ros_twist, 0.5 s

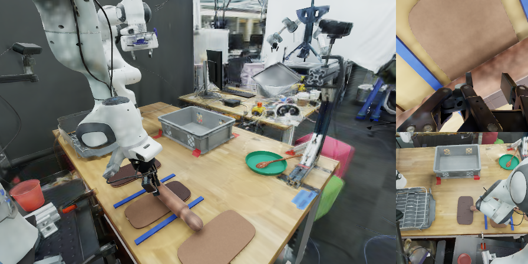R 394 13 74, 20 -4 -98, 47 88 6, 41. Camera 219 -526 546, 51 75 -43, 81 -58 -5

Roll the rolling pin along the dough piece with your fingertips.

twist: {linear: {x: 0.001, y: 0.000, z: -0.022}, angular: {x: 0.00, y: 0.00, z: 0.00}}
gripper: {position: 0.042}
